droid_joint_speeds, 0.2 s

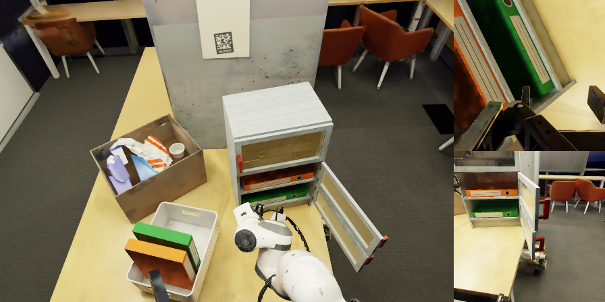R joints 34 10 -16 -125 -66 162 6, 634 205 278, 66 -12 -74, -70 26 -66, 65. Camera 5 207 1389, 66 10 -74, 7 -99 -7

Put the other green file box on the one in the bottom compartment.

[-0.20, -0.12, 0.32, -0.18, 1.74, 0.11, -1.48, 0.28]
